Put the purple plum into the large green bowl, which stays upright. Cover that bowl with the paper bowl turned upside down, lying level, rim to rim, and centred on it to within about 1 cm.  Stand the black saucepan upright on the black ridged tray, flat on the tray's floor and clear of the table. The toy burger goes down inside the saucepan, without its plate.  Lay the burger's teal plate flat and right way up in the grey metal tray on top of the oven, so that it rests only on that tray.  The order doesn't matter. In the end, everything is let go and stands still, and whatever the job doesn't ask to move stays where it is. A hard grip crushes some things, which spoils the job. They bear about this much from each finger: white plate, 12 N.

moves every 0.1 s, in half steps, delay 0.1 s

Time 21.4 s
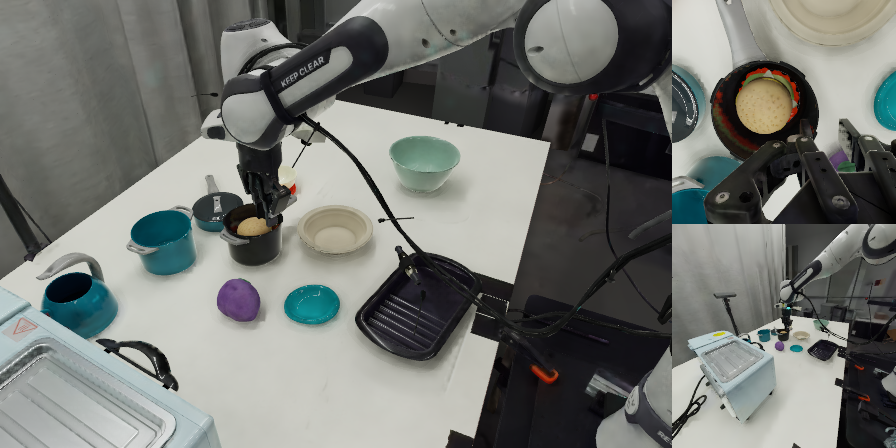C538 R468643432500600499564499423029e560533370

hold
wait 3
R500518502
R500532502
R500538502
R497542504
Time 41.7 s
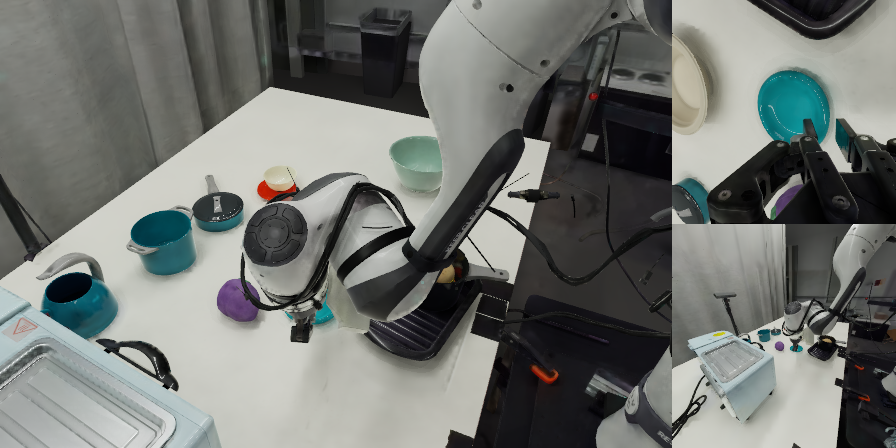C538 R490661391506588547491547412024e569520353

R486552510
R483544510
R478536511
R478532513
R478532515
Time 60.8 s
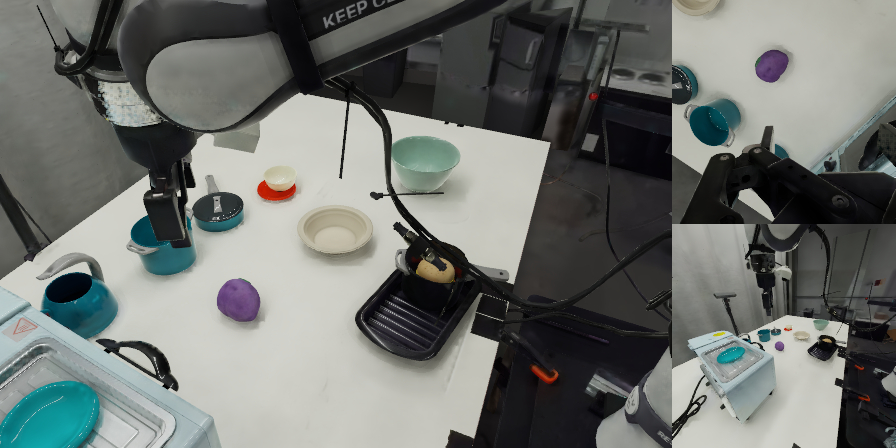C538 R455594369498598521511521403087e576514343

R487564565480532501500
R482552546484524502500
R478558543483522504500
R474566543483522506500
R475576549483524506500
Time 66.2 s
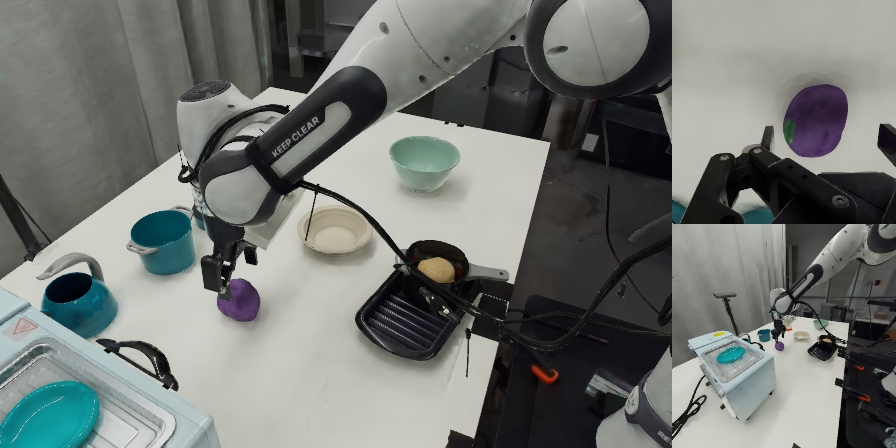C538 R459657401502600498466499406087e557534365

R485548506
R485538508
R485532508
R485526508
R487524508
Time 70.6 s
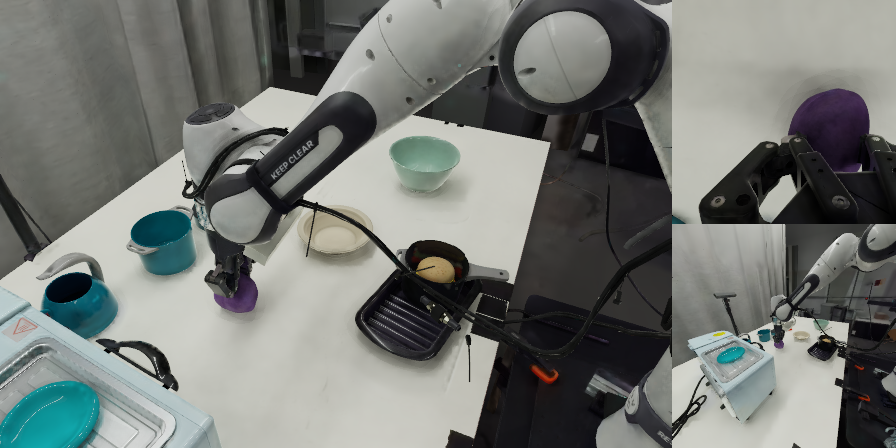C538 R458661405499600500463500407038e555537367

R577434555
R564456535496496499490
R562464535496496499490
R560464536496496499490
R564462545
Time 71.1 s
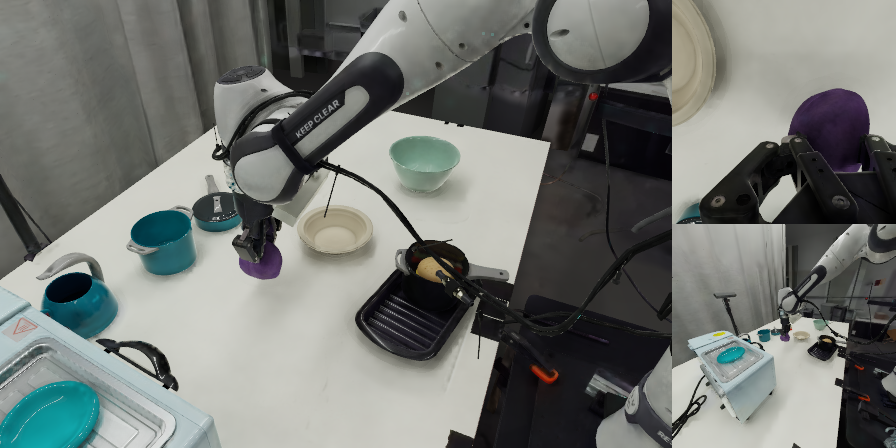C538 R469654416500600501463501407037e562531369

R551462537
R555460542
R556460544
R564458549
R551462537
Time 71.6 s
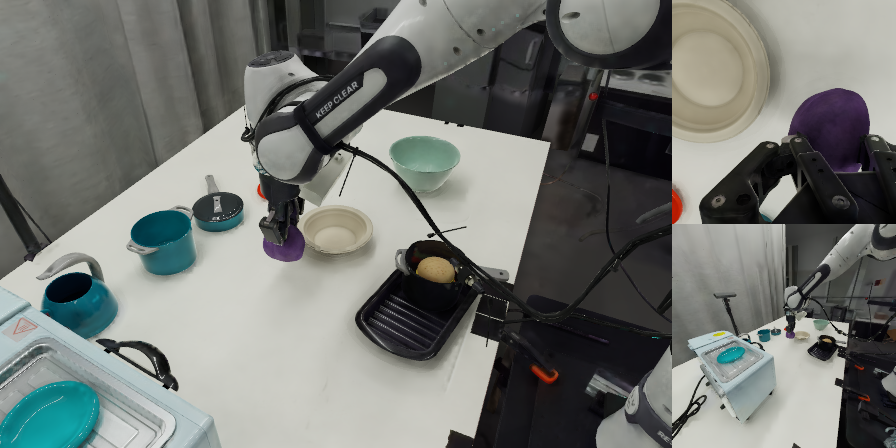C538 R479652427501600500463501407037e567529371

R553460540
R555460542
R562458551
R551462539
R553460542
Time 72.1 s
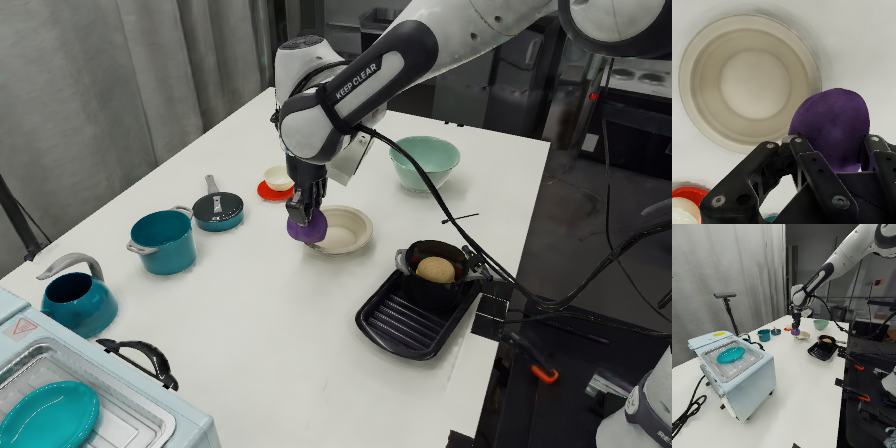C538 R490650439501600501463501407037e571527373

R555460542
R560458549
R549460537
R551460539
R551460541496496501490
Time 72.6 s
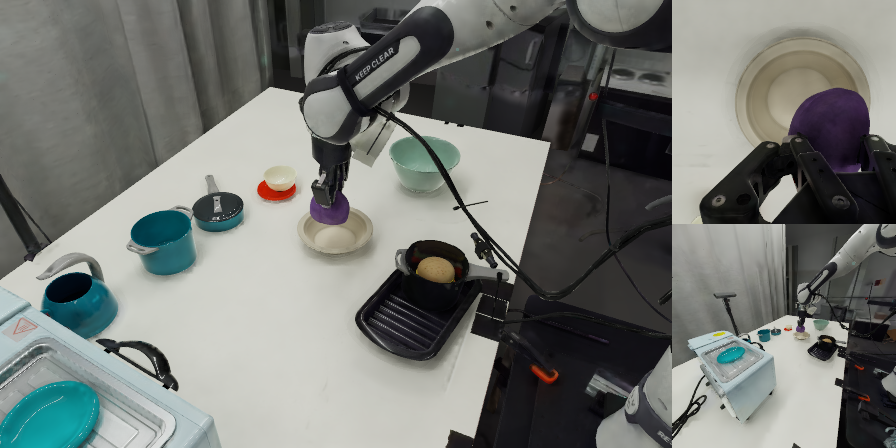C538 R499648448501600501463501407036e575526374

R556458550496496501490
R543460538496496501490
R544458544495496503490
R544458548497496504490
R551456557497496504490
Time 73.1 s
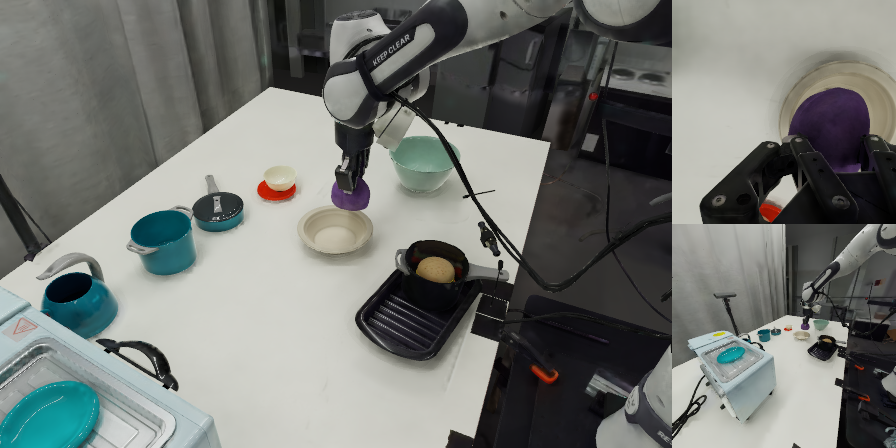C538 R510646458501600501463501407036e578526376

R538460546
R540460548496496501490
R542460550496496501490
R546460559495496503490
R534464549495496503490
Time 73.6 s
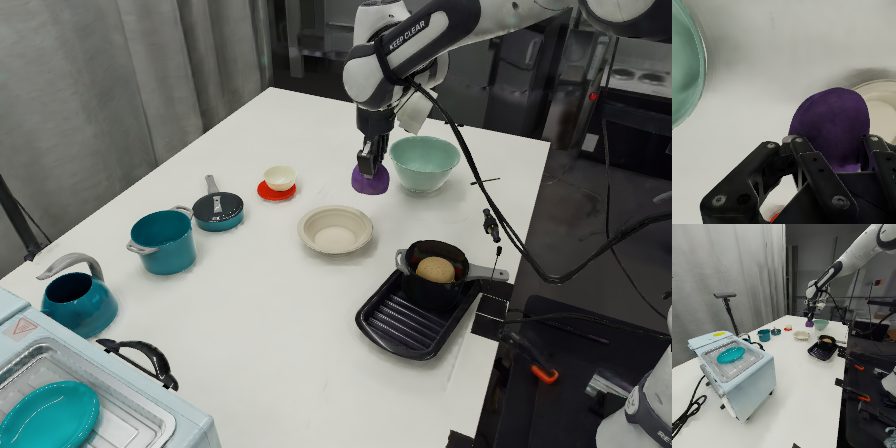C538 R521643468502600501463502407036e581526378

R535468555495496503490
R536470560495496503490
R541472568495496503490
R529476556495496503490
R530476559495496505490
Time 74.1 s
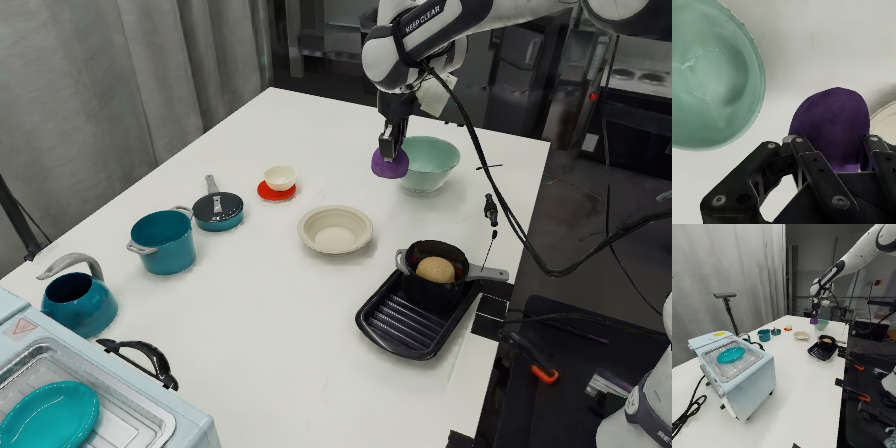C538 R531640478502600501462502407036e584527381

R532476563495494505490
R539472570497494506490
R528474558497496504490
R532474561497496504490
R530474561495496503490
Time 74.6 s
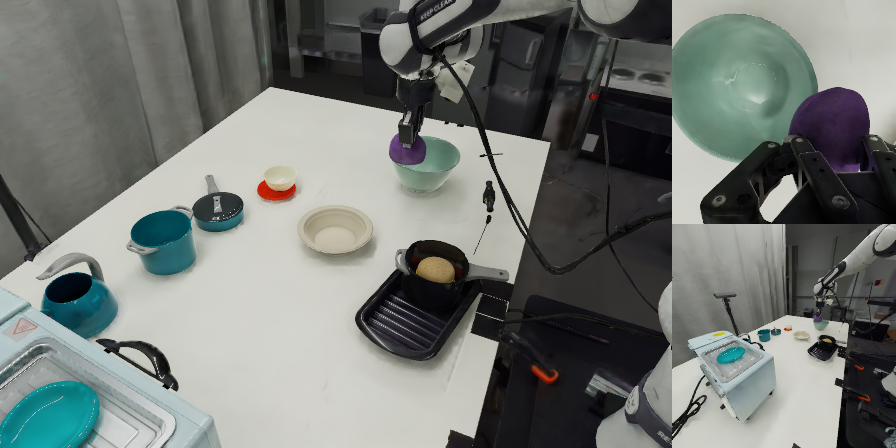C538 R541638488502600501462502407035e587529386

R530474563495496505490
R526476560497496506490
R512478544497496506490
R505480537497494504490
R500480530495494503490
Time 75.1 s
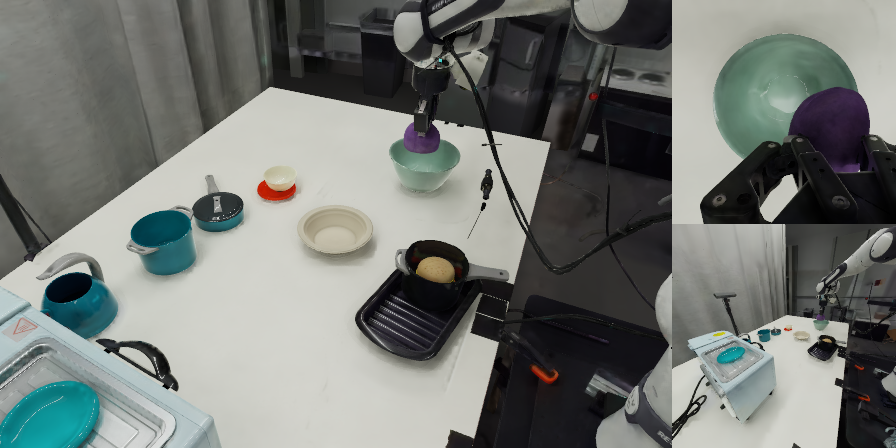C538 R550637497502600501462501408035e589532390

R500478530497494504490
R502480529497496506490
R502480527497496506490
R501480524497496506490
R499480522497494506490
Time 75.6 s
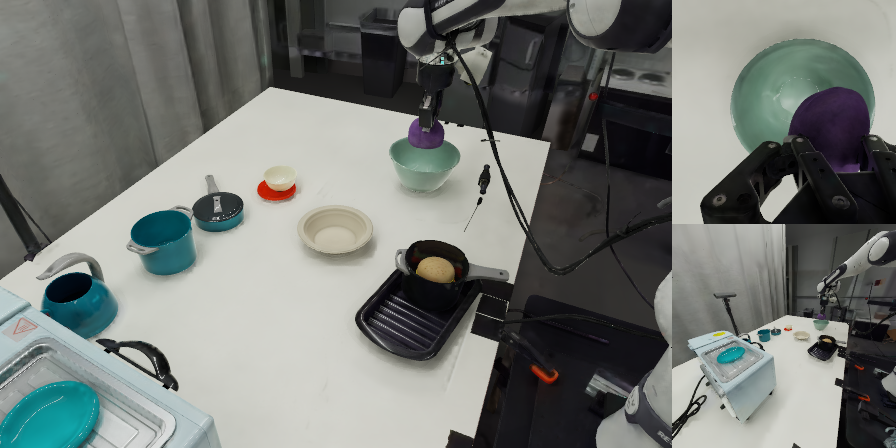C538 R553636501502600501462501407035e589534392

R497480522497494504490
R496480518497496504490
R490482515497496504490
R488482511497496506490
R487484508497496506490
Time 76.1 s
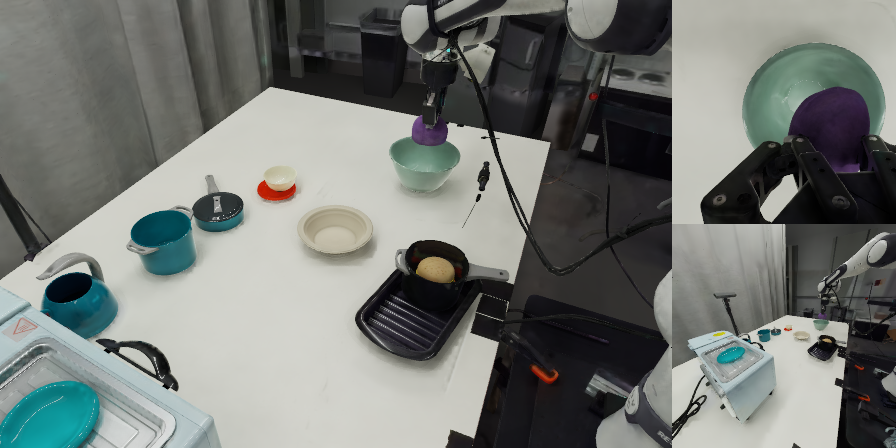C538 R555636503502600501462501407035e590536393

R487482506497494506490
R487482506497494504490
R489484507
R491490505
R494496503
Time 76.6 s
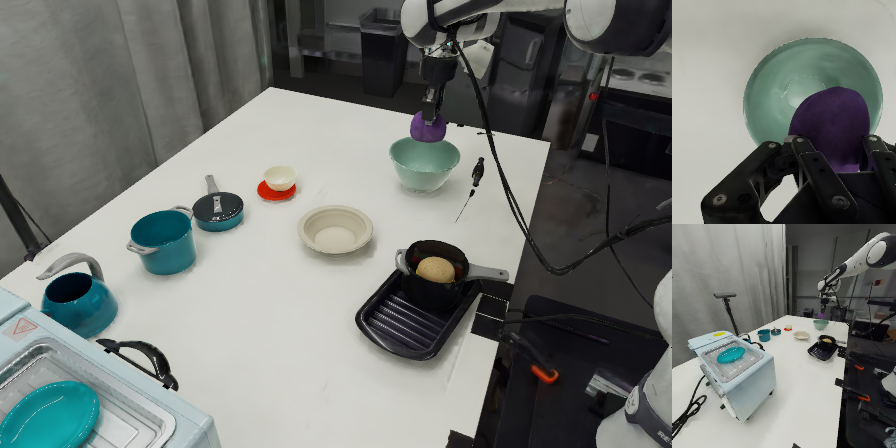C538 R553634504500600500464500407034e590536394

R498502500
R498504500
hold
hold
hold
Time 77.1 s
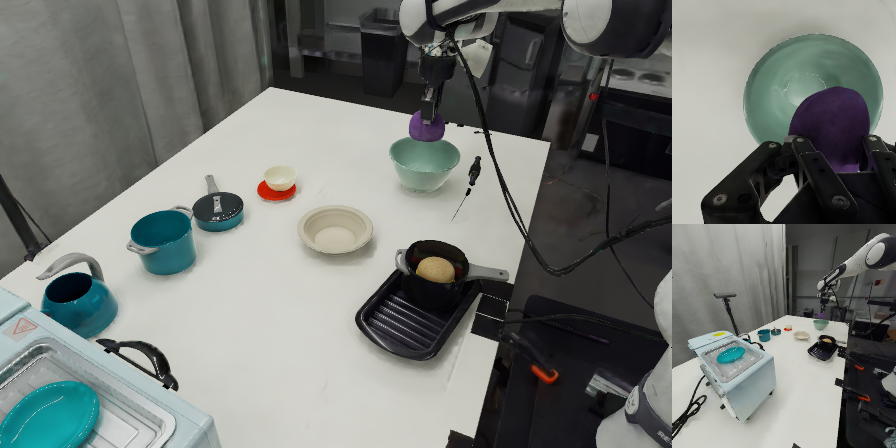C538 R553634504500600499465499406034e589537394

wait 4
R500528498
R500558500
R500564500
R500584502
R497588504
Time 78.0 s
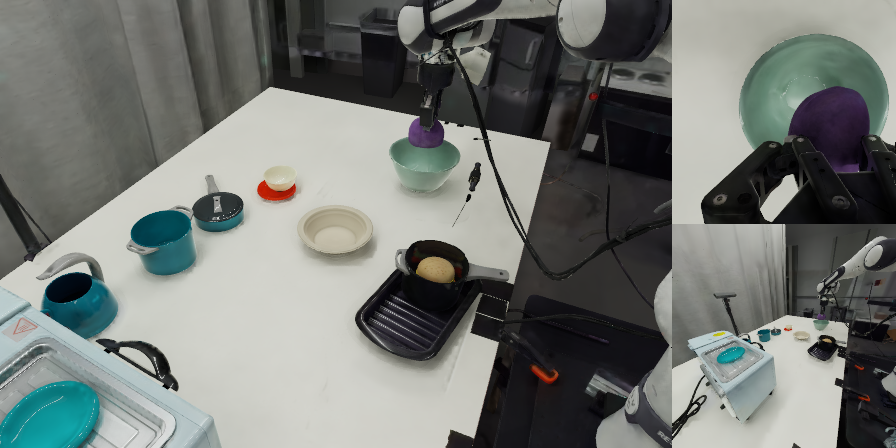C538 R553641504501600498465499406034e588539396

R497578504
R498572502
R498560502
R498550502
R498540500
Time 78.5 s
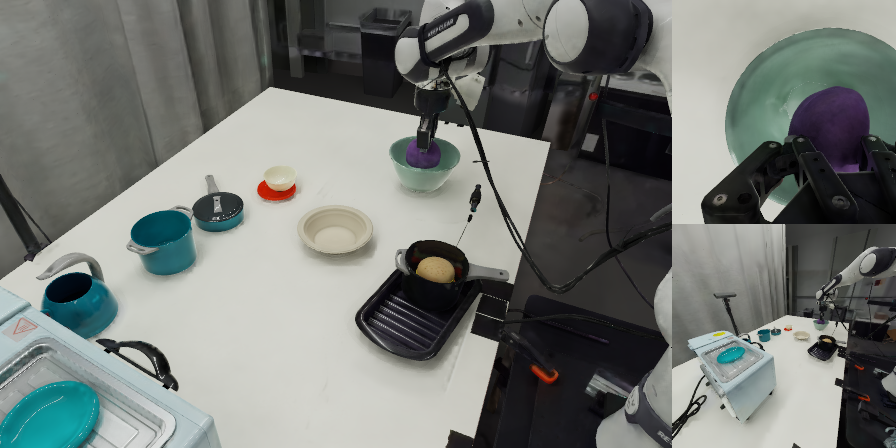C538 R553654505501600498465498406034e587544399

R498534500
R498530500
R500526500
R500526500
R500526500
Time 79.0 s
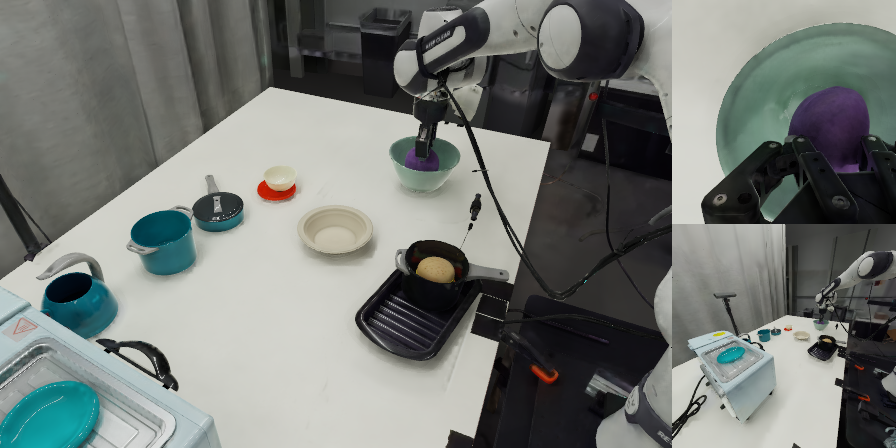C538 R553658505501600498465498406033e587546400

R498526500
R498520498
R498514498
R498508500
R498504500
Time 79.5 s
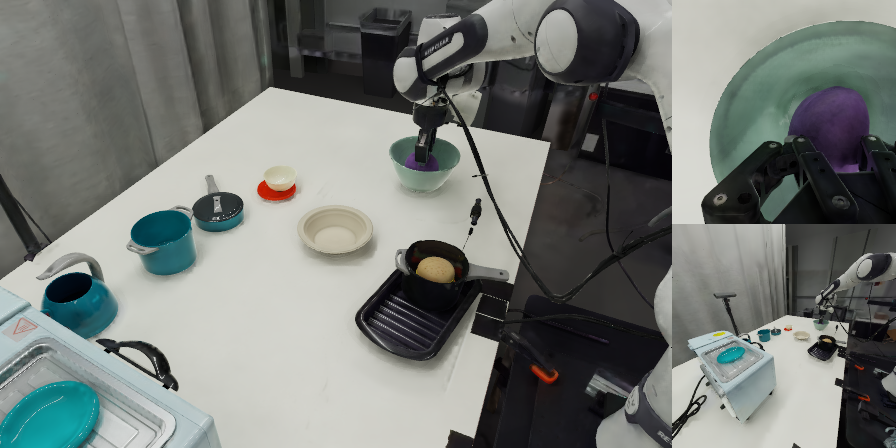C538 R553661505501600498465498406033e587548401

R498504500502502502540
R500504498502502502540
R501504496502502500540
R501502496500502500535
R501498496500502500526
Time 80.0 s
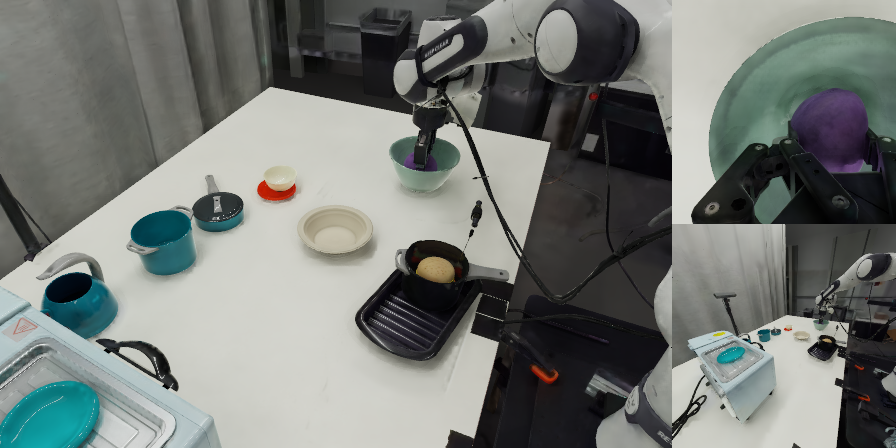C538 R552662505500600499465499406055e587548401

R500496498500502500517
R500494498500502500507
R500494498
R500494498
R500496498
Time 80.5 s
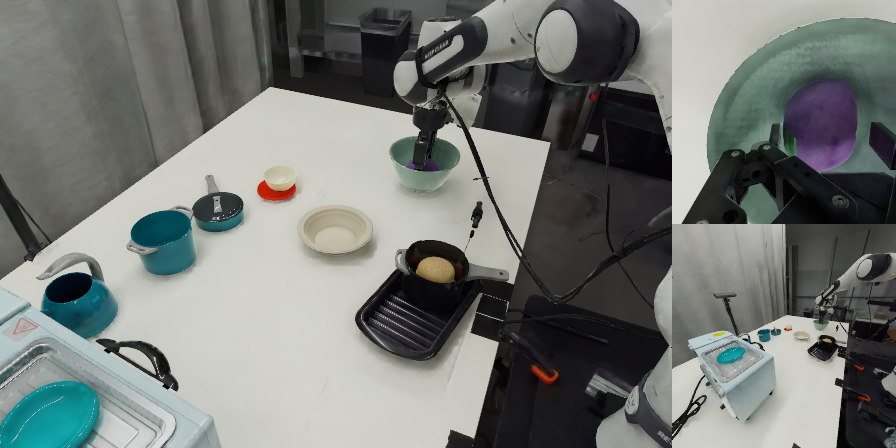C538 R552662505500600499464499407077e587548401

R501496496
R501496496
R501498496
R501500496
hold
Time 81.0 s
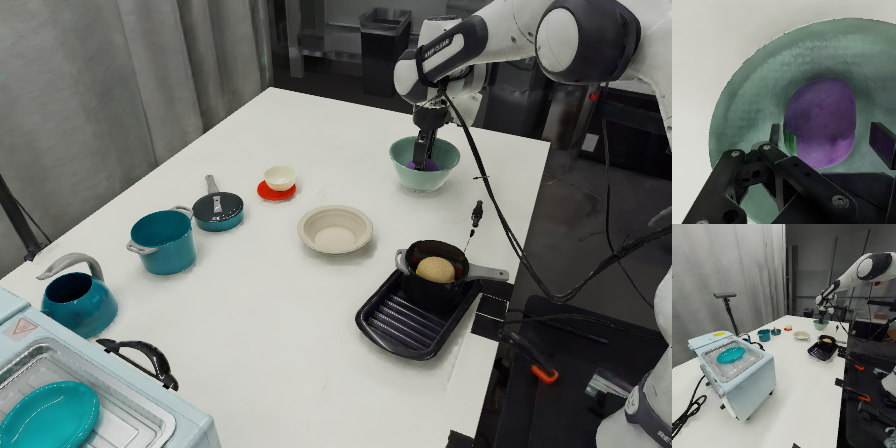C538 R552661505500600500464500407077e587547401

hold
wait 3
R500476500
R500452500
R500420500502498498500
R500398498
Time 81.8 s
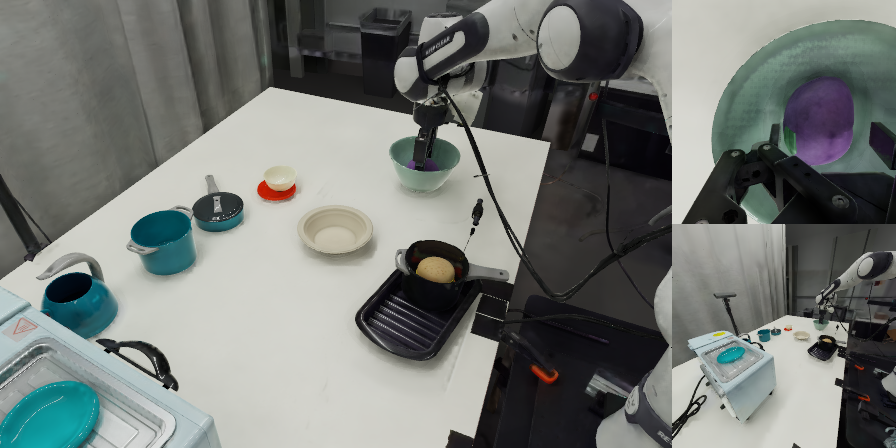C538 R552658505500600500464500407077e587544399

R484394472511500493460
R467400445519500491460
R454434421526500485460
R450462410528498484460
R452482407530498484470
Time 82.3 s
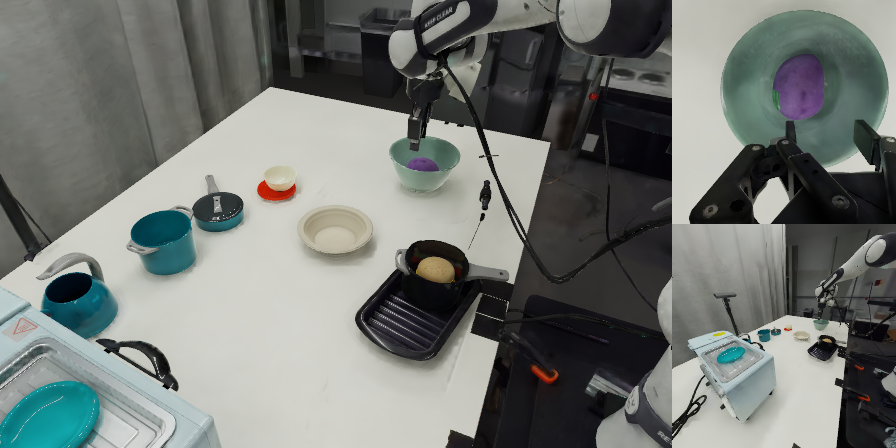C538 R544641498503599511463511408044e586533389

R475496432522498489480
R478496438522498489490
R478494442526498489500
R466490439530498488500
R470492451523498491500
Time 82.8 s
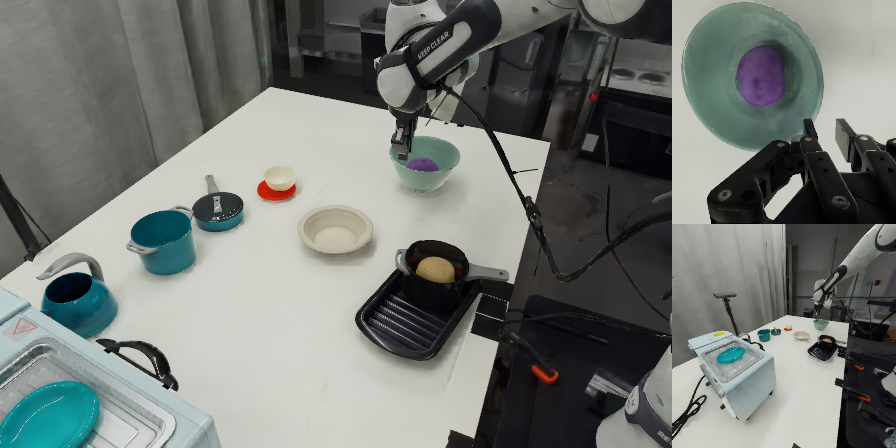C538 R537641485510597524464526410024e582525377

R463490444523498491500
R461488446526498489500
R456488441530498488500
R464490455521496491500
R458490452523496493500
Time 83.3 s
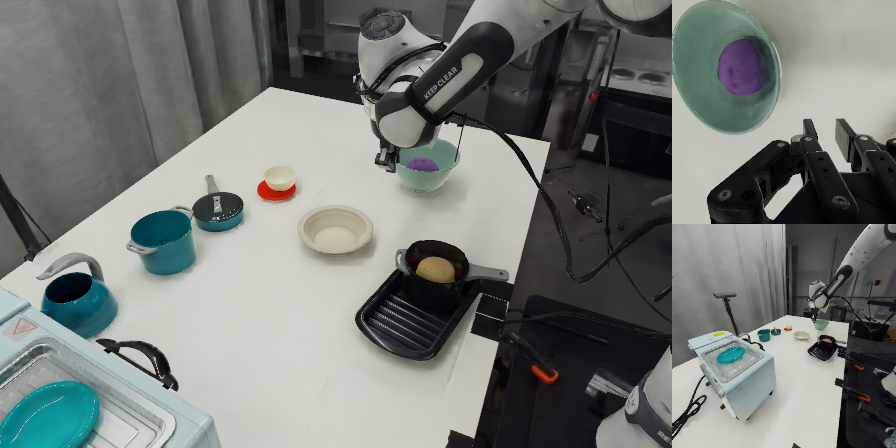C538 R529641474515592536466539414024e580521369

R458486454525496491500
R451486447530496490500
R459488460523496493500
R458488456523498491500
R460484456526498489500
